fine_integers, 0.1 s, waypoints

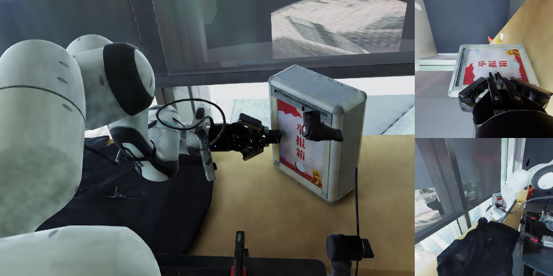R 653 -173 146, 1 -100 2, 0 -2 -100, 19. Camera -120 -228 739, 77 23 -60, 18 -97 -14
65294,-17263,14627,-125,22029,-22364,1882

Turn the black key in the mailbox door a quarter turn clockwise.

65650,-17460,14134,-77,22157,-22153,0
